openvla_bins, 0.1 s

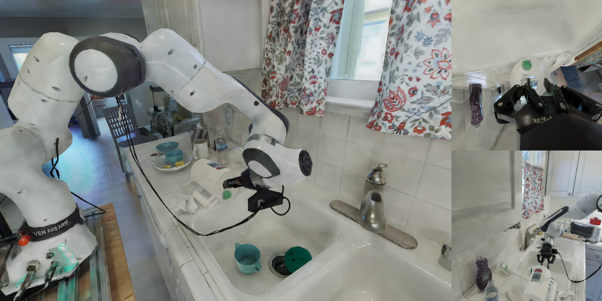R 17 130 830, -54 28 80, -82 4 -57, 41. Camera 532, -8 -92 -39

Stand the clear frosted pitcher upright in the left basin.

125 125 126 121 125 140 119
